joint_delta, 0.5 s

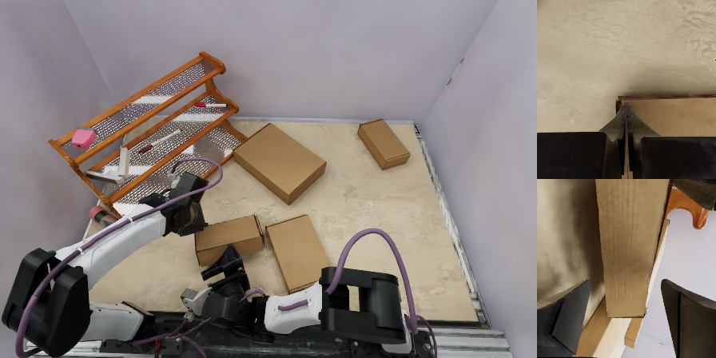R joints 85 115 54 24 52 -59, 187 99 64, 82 43 -38, 35 15 93, 75. L joints -24 80 50 -36 -16 -39, 278 209 68, 46 8 -88, 30 -95 6, 0. Camera -89 -3 856, 56 1 -83, 3 -100 0

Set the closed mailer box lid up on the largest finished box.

R456544528552464459501 L501500494488510502500
